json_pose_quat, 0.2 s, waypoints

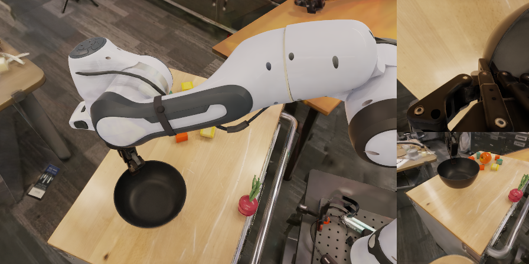R 664 84 127, -12 9 -99, -85 50 15, 5. Camera 371 396 817, 22 -56 -80, -93 -36 0
{"arm": {"position": [0.664, 0.084, 0.127], "rotation": [0.032, 0.495, -0.866, -0.068], "gripper": 0.005}}

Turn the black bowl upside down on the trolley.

{"arm": {"position": [0.651, 0.080, 0.155], "rotation": [-0.027, 0.500, -0.864, 0.047], "gripper": 0.000}}
